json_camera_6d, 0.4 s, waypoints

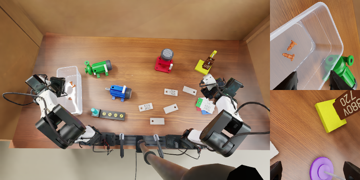R 446 -31 887, 6 -40 92, 76 -58 -30, 74. L -426 -46 866, -3 -38 92, 34 -87 -35, 37. Camera 930, -1 -36 -93
{"right": {"position": [0.446, -0.031, 0.887], "rotation": [-0.653, -0.709, -0.267, 0.756, -0.583, -0.299], "gripper": 0.074}, "left": {"position": [-0.426, -0.046, 0.866], "rotation": [-0.940, -0.303, -0.159, 0.340, -0.875, -0.345], "gripper": 0.037}}

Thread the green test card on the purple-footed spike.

{"right": {"position": [0.452, 0.023, 0.878], "rotation": [-0.794, -0.608, 0.013, 0.608, -0.794, -0.020], "gripper": 0.075}, "left": {"position": [-0.425, -0.046, 0.866], "rotation": [-0.940, -0.302, -0.160, 0.340, -0.875, -0.345], "gripper": 0.038}}
